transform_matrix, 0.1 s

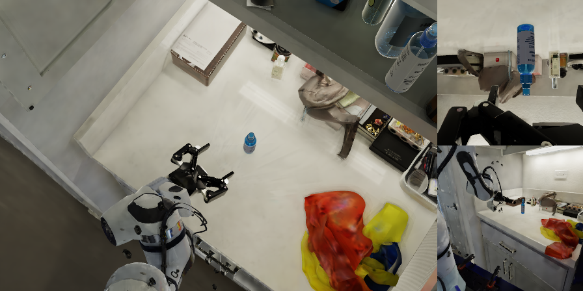R 600 11 116, 76 -50 -41, 54 84 0, 87. Camera 225 -103 1539, 27 9 -96, 30 -95 0
matrix: -0.346 0.544 0.765 0.600 0.223 0.839 -0.496 0.011 -0.911 -0.001 -0.412 0.116; gripper: 0.087

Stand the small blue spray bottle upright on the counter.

done
